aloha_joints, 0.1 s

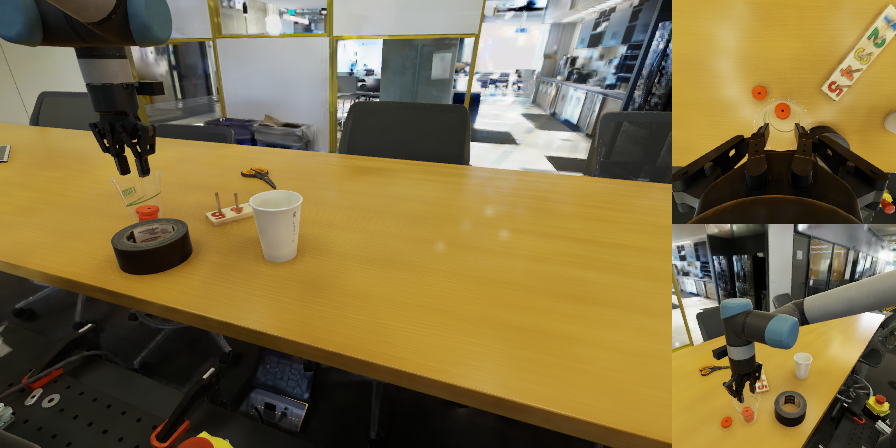R joints -165 -85 108 -113 -90 9, 445 258 129, -1 0 -100, 10 -99 0, 40. Camera 0 -362 324, 83 34 -44, 38 -93 0
[-2.879, -1.485, 1.883, -1.965, -1.571, 0.161, 0.47]

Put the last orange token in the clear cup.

[-2.853, -1.463, 1.768, -1.866, -1.574, 0.106, 0.55]
